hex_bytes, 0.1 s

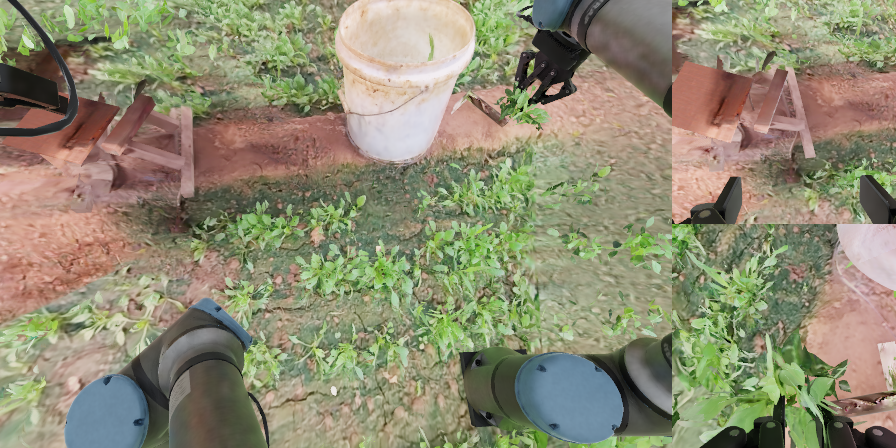R 431 568 540, -20 97 -11, -57 -2 82, 24. L -377 328 292, 0 88 47, 100 -1 3, 88. Camera 752, 2 92 39, 100 -2 0

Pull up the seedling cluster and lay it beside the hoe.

73A8D47C47EA85986DB86800800800800800800000
